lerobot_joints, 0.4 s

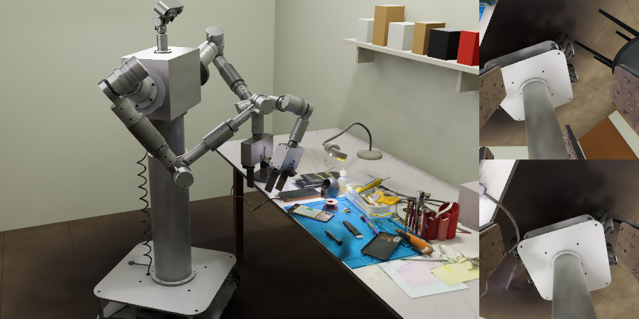R joints 135 -121 -93 -88 0 124 53, 404 -60 102, 0 0 -100, -29 -96 0, 78. L joints 10 126 -82 -37 -42 98 -44, 481 -107 103, -32 -23 -92, -21 -93 30, 78. Torso joints 142. Base. Camera 881 -1797 839, -28 90 -34, 95 30 0
{"right_j1.pos": 135.1, "right_j2.pos": -121.4, "right_j3.pos": -93.2, "right_j4.pos": -88.2, "right_j5.pos": 0.2, "right_j6.pos": 123.9, "right_j7.pos": 52.5, "right_grip.pos": 100, "left_j1.pos": 10.2, "left_j2.pos": 125.7, "left_j3.pos": -81.5, "left_j4.pos": -37.1, "left_j5.pos": -41.6, "left_j6.pos": 98.2, "left_j7.pos": -44.1, "left_grip.pos": 100, "t1.pos": 142.0, "forward.pos": 0.0, "left.pos": 0.0, "turn_left.pos": 0.0}

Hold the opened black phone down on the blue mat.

{"right_j1.pos": 135.1, "right_j2.pos": -121.4, "right_j3.pos": -93.2, "right_j4.pos": -88.2, "right_j5.pos": 0.2, "right_j6.pos": 123.9, "right_j7.pos": 52.5, "right_grip.pos": 100, "left_j1.pos": 10.2, "left_j2.pos": 125.7, "left_j3.pos": -81.5, "left_j4.pos": -37.1, "left_j5.pos": -41.6, "left_j6.pos": 98.2, "left_j7.pos": -44.1, "left_grip.pos": 99, "t1.pos": 142.0, "forward.pos": 19.2, "left.pos": -1.6, "turn_left.pos": 0.0}
